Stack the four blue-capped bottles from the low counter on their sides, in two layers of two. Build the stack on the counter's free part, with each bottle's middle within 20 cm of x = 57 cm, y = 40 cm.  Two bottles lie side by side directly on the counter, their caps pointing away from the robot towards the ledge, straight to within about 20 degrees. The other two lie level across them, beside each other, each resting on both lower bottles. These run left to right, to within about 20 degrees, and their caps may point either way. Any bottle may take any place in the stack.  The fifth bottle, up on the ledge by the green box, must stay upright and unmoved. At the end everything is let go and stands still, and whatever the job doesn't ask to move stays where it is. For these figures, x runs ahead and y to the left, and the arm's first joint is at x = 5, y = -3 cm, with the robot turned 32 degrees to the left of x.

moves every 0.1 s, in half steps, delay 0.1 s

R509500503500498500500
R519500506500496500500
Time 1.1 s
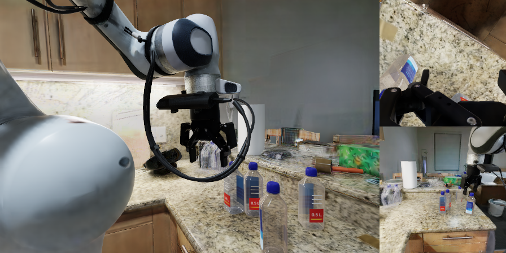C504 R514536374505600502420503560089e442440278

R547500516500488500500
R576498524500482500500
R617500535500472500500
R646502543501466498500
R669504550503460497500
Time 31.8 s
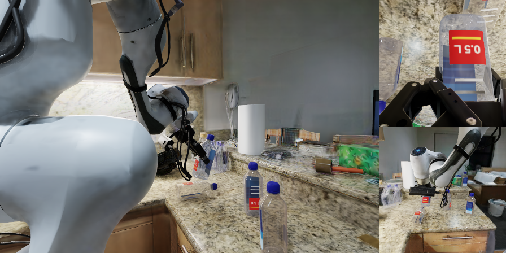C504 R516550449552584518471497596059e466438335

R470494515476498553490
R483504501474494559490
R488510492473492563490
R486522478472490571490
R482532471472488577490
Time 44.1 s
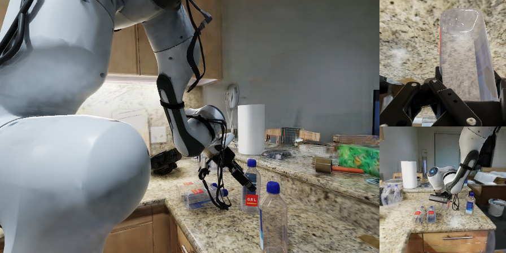C504 R557567422565576492513500599059e478444343

R480354510506528534490
R470378515509532543490
R463404521511534550490
R458436526515536556490
R454456529517538556490
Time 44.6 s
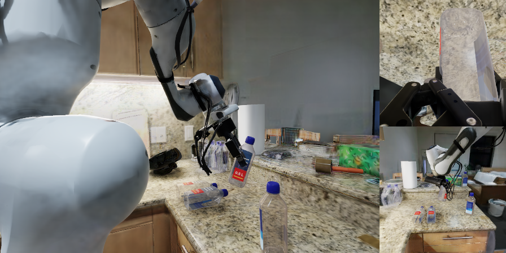C504 R550547426540591489532498595059e475439334

R453472533523540558490
R451482538525540559490
R452492543529540558490
R452498547533538558490
R450502549537538554490
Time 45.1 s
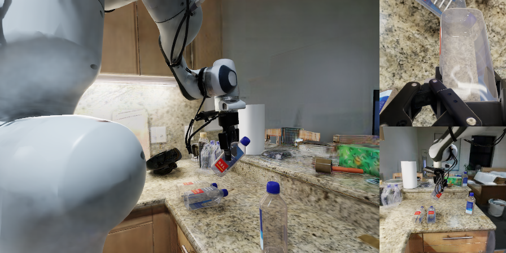C504 R540545432501600502557498582059e478440334

R449504551540540551490
R449506551544542546490
R446508547545542542490
R446510541545540536490
R446508537544540532490
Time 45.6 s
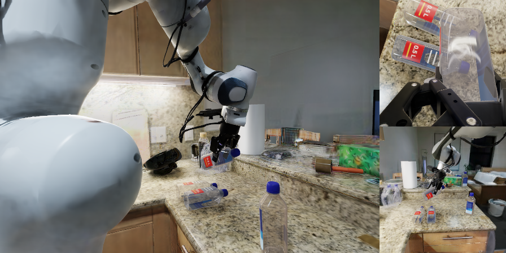C504 R530548443473591532577500563059e480440335

R448504529542536527490
R451500521539534522490
R459496514533526515490
R468494508526520511490
R479490506519512506490
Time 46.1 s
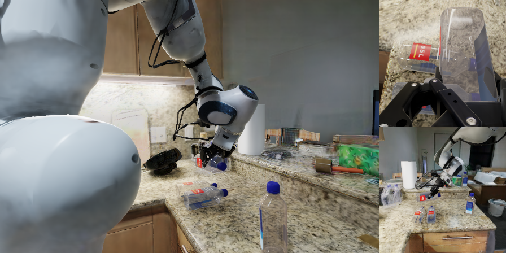C504 R522554449470575559590501544059e479440335

R486488504514508503490
R492482504510504501490
R494478504508502501490
R496474505506500500490
R498474506
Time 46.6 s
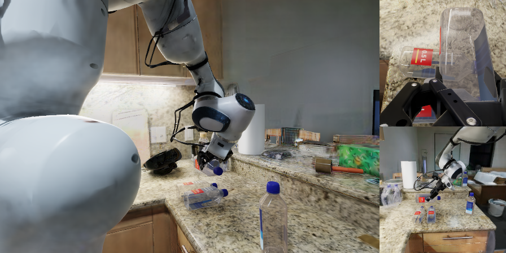C504 R520557449471571565592501540059e478440335

R498474506
R498474506
R496474505
R497480503
R496488501
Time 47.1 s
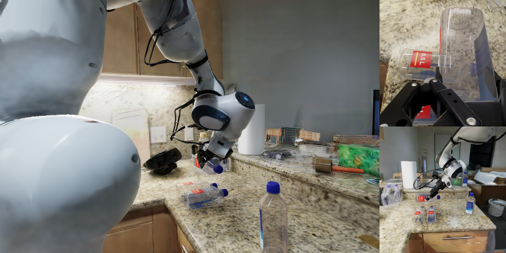C504 R520554450472570566592500539059e478440334

R496496499
R495502496
R494504498
R496502499
hold
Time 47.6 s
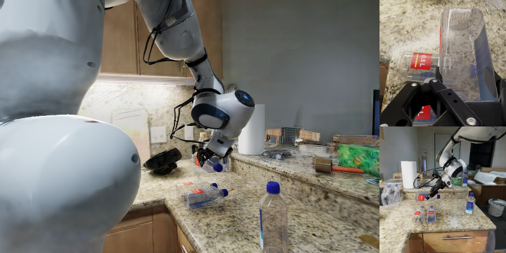C504 R520553450472569566592500539059e478439333

hold
hold
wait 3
R504512501
R504524499
R504554499
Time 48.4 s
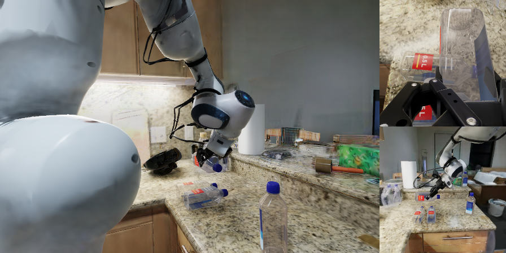C504 R519553450471569566592500540059e478439334

R506584500
R508596501
R510596501
R513576506
R513556511
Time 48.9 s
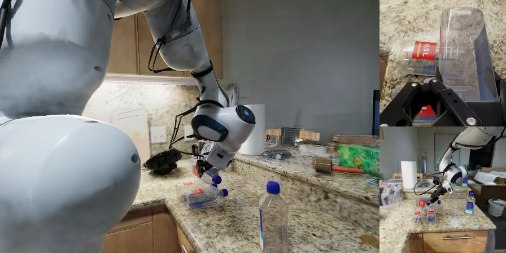C504 R518565448470569566591501540059e481442338

R515534513
R514522515
R515514513
R513512513
R511512510499502497514
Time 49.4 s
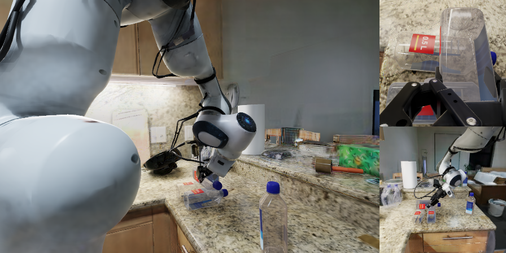C504 R518569448470568566591501541059e482444341

R511514510499502497514
R510514508499502497514
R509510505499502497509
R506498502
R503484497
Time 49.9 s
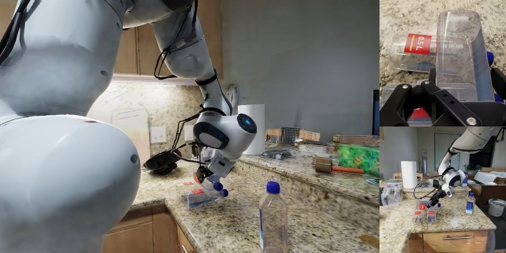C504 R520570450471569566592500540073e483445342

R504454489
R504430480498498499500
R504402461491494497500
R503384446487490496500
R500384424477482492516
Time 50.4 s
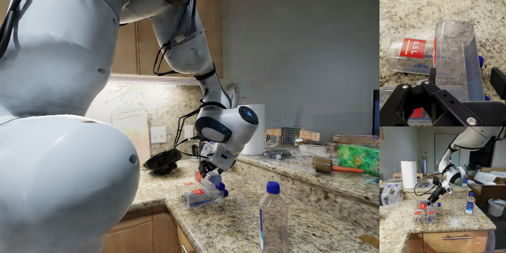C504 R523563450472570565591498541073e482443339

R494392405471476492516
R491410387462470487512
R492426379457468483500
R492446373453466478500
R493460371450464473500
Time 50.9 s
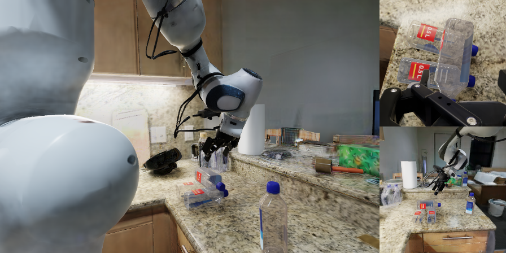C504 R526546438471584546582496557089e476437326

R497474370446466465500
R501484372446466459500
R505492373448468453500
R502500374449470449500
R501506370451472446500
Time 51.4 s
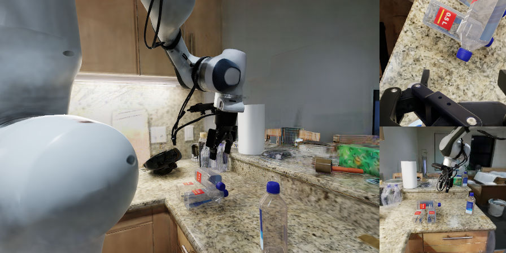C504 R529542419488598513565498576088e470434318

R502506368452472442500
R505506367455472439500
R509506366458472435500
R512506365463474433500
R515506368466474432500
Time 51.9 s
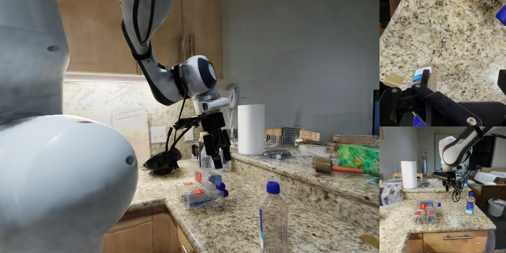C504 R530545401525596486547501588088e463433312

R515506374473474430500
R516504383477472431500
R513502399483476437500
R512500413487478445500
R512496434493484458500
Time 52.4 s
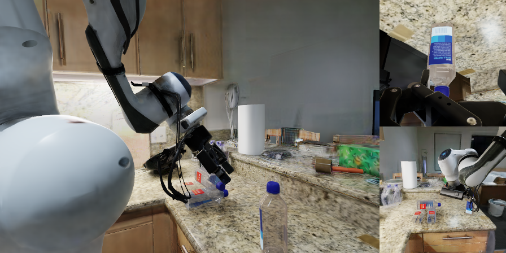C504 R532549382565572477530503595088e454433305

R512490451496488467500
R511486466501492479500
R512482477501496484500
R512480483502498488500
R511482487503498491500
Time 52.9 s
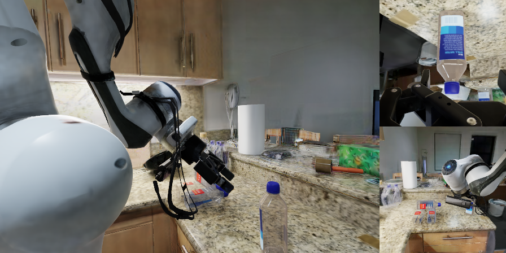C504 R532550378573565479526502597088e451433303

R511482487503498491500
R509482486503498491500
R506486487503498492500
R503490491
R502494494
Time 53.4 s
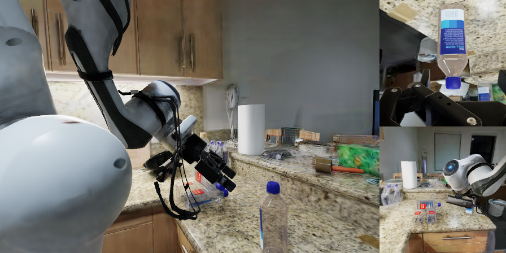C504 R534548376575563480525501597088e450434302

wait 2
R499504504
R499504504
R499504504
R499504504
R499504504
R499504504
R499504502
R499504502
R506512500
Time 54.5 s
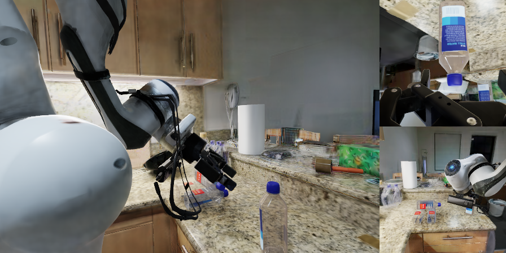C504 R534548376576562481525500597088e449434300

R513518498
R532538494500498500500
R549556487
R570582479
R582602475
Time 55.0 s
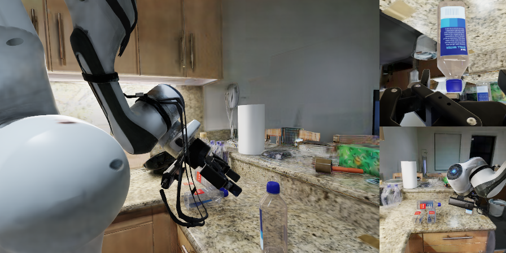C504 R538552375577561482523499597088e452433304

R583606479
R578600486
R566582497
R558568505
R542548508
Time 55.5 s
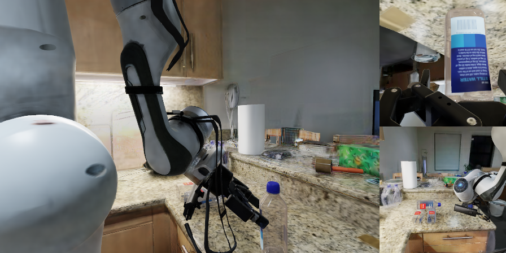C504 R552570369577562481523501597088e468434318

R533532509
R523516508
R516506508
R513500506
R511498504
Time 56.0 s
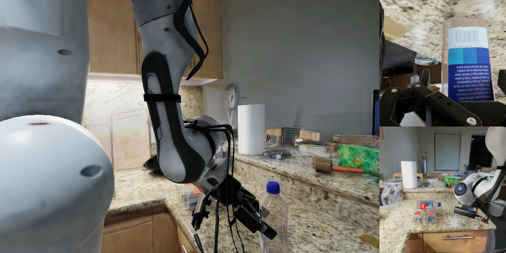C504 R555574370576562481524501597088e475436323

R509498503501500498460
R510498501500500500460
R510498501500500500460
R508500501500500500460
R504502501500500500460
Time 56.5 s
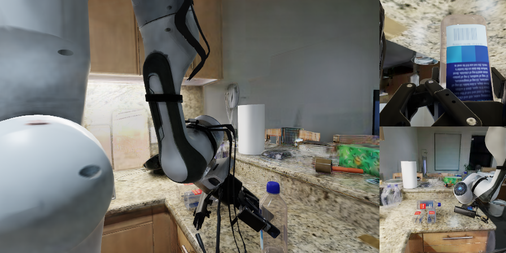C504 R556574370576562481524500597063e476436323

R500502500500498500460
R500502500500498500460
R498502499500500500460
hold
hold
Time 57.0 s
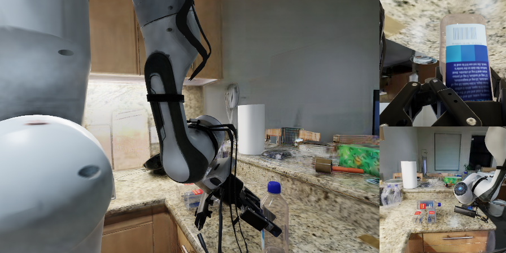C504 R556574370577562482523500597058e475436323

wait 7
R498494499
R498484499
R496460501
R496436501499502502490
R492406510500504506490
R488382517503506511490
R479374531504510518490
R469378542507514523490
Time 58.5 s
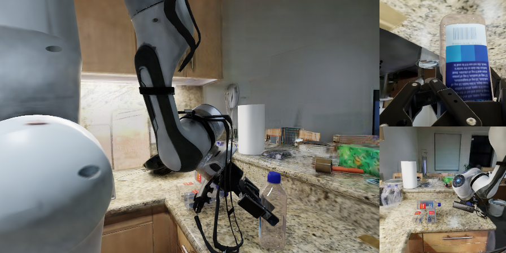C504 R555566372572566478529500596058e470434319

R456396555511516529490
R449416565513518536490
R440436571516522541490
R435450575516526547490
R428462583519528551490
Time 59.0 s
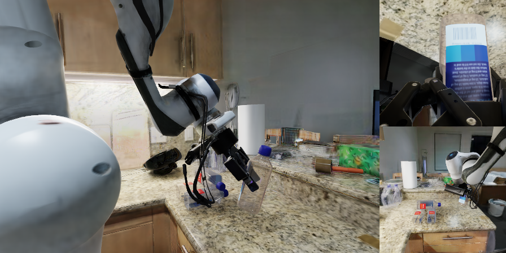C504 R547551384552583478542497591058e461433311

R421472592522530554490
R416482599527530558490
R413488602531530559490
R411492601533528558490
R409494600536528556490
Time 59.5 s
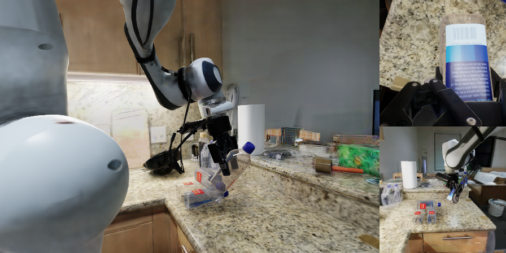C504 R533548401518598490562496578058e464433314

R406496604541528554490
R405496607544528551490
R406498610548528546490
R408500611547530541490
R410504605547530535490
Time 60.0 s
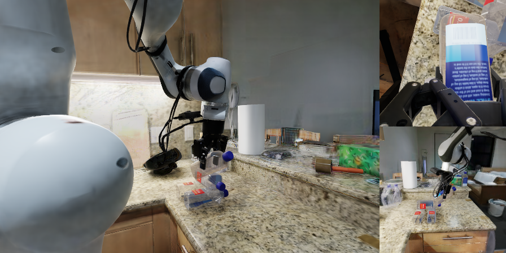C504 R517548421486597518579500562058e467434317

R412506599547528530490
R421508585542526525490
R427508574537522521490
R440510558529516514490
R451510547524512510490
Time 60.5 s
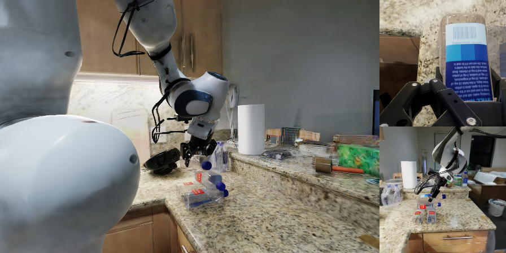C504 R505551438476584548590501544058e468434322

R462508532517506506490
R470508521511502504490
R476502515508500503490
R479494512506498500490
R480490510506496500490
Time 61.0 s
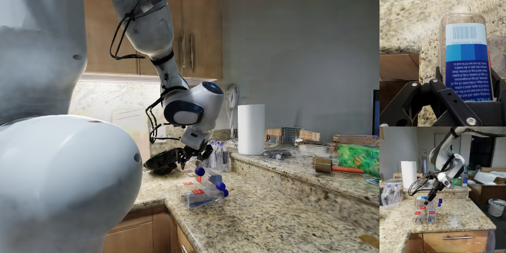C504 R501554442476580555592501538058e469435325

R478486509506496500490
R478486509506496500490
R478486509504496499490
R480488508
R487488506
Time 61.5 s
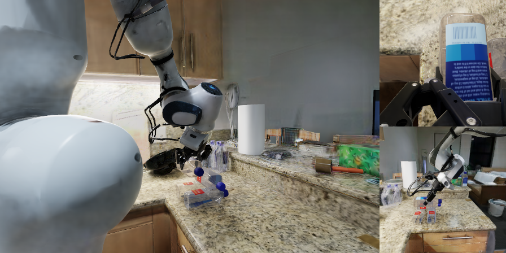C504 R500554443476579556592501539058e469435325

R495488503
R500490500
R501494498
hold
hold
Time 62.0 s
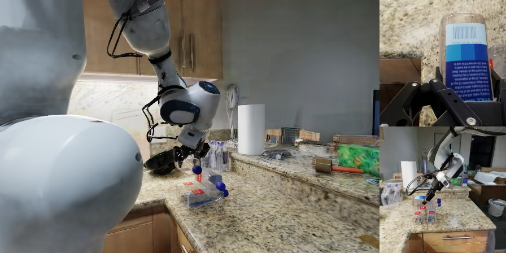C504 R499552444476579557592499540058e468435325

R501504496
R501504496
R501504496
R501504496
R501502496
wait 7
R498512499
R501524498
R503552499
R504578501
R505588504
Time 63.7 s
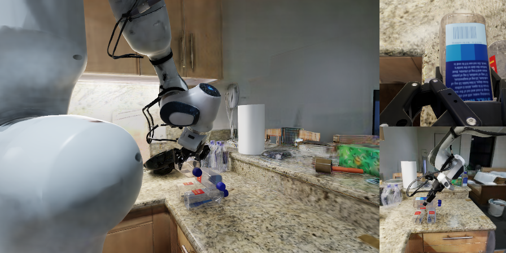C504 R498555443475578557592500540058e469436326

R509588505
R511570512
R511550516
R510530520
R510518520
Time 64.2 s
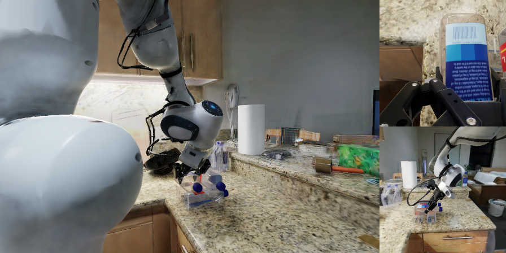C504 R498568441474578556591502541058e472438333

R509510518
R509508516
R508508515501502496514
R508508515501502496509
R504508512501502498509
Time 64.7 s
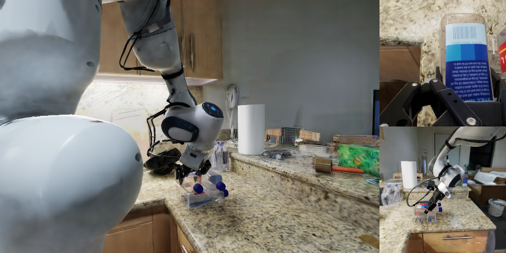C504 R499568442474578557591501540061e473439334

R501508509
R501496504
R499482502
R501454498
R499428496
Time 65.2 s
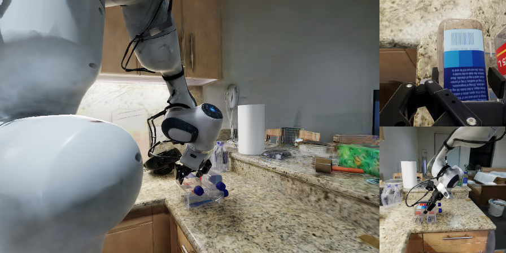C504 R500569444475578557592500540067e473439335

R501388485
R500356475
R498352461499500504521
R497362446496498505521
R493400439494498504519
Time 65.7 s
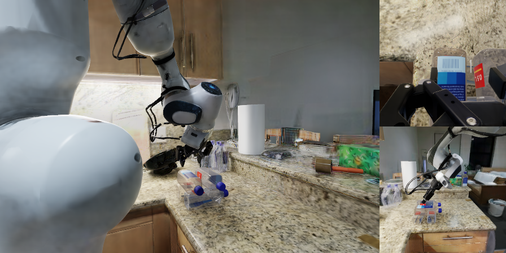C504 R502549447477578559592497539074e469436326

R493434439494498506510
R489468446494500506500
R488490454492498506500
R488500460492498506500
R489502465492498506500
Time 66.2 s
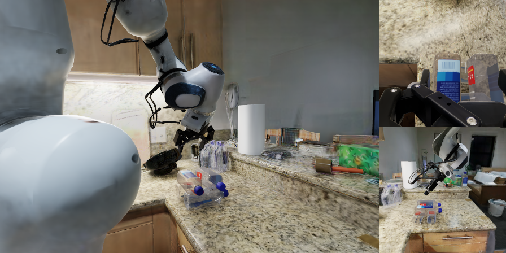C504 R503538443477577560592497539089e464433316

R490502467492498506500
R491500470492498504500
R492498472495500503500
R494494481
R496496488
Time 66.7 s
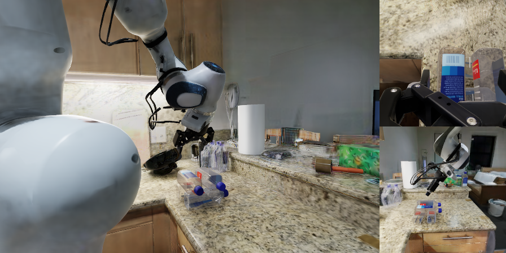C504 R502539440476578557592500540089e464433315

R497496495
hold
R501502504
R501504504
R501504504
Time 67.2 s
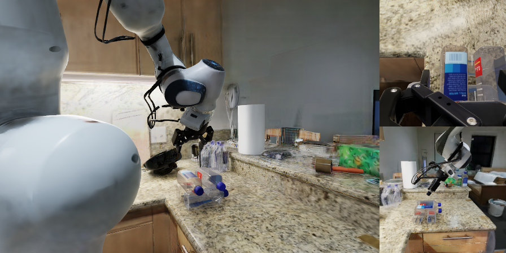C504 R501538439475579557592500540089e463433313

R501504504
R503504505
R503502505
R503502505
R503502505
R503502505
R503500505
R503500505
R502498507
R503498505
R501498504
hold
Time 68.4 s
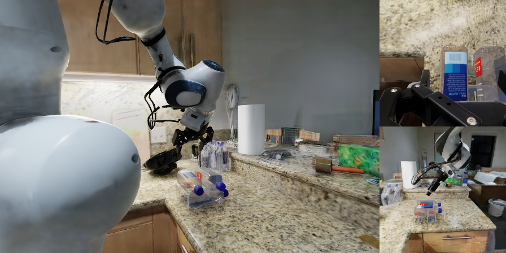C504 R501538439475579557592500540089e463433313

hold
hold
hold
hold
hold
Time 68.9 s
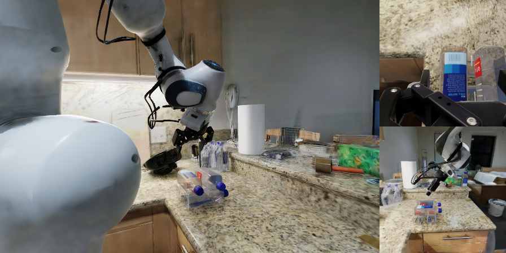C504 R501538439475579557592500540089e463433313

hold
hold
hold
hold
hold
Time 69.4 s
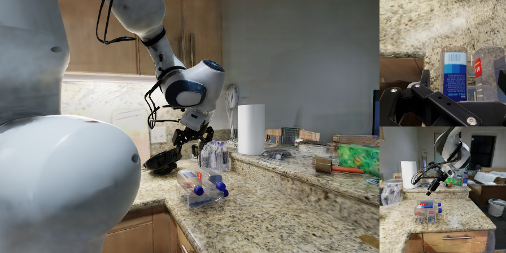C504 R501538439475579557592500540089e463433313

hold
hold
hold
hold
hold
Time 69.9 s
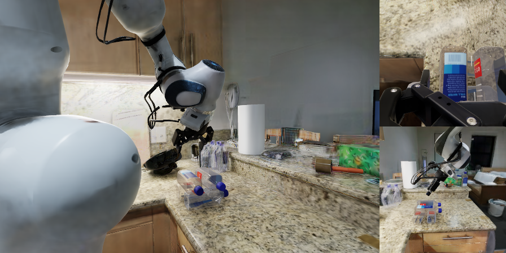C504 R501538439475579557592500540089e463433313

done
